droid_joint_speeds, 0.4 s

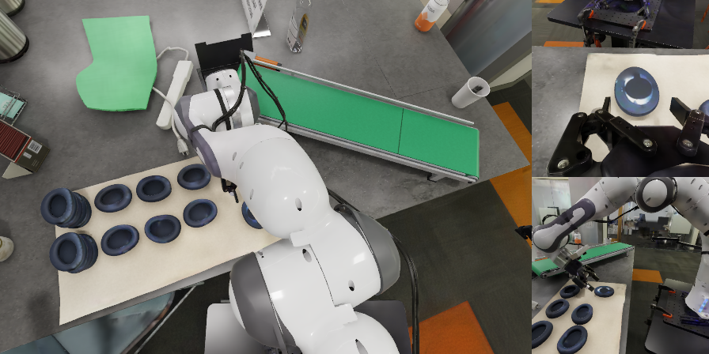R joints 21 53 -3 -73 2 77 -2, 486 167 49, -72 -25 -64, -33 94 -1, 88. Camera 291 202 818, 32 -9 -94, -1 -100 9

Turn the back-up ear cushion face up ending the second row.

[-0.01, 0.00, 0.01, -0.15, 0.00, 0.01, 0.00, 0.00]
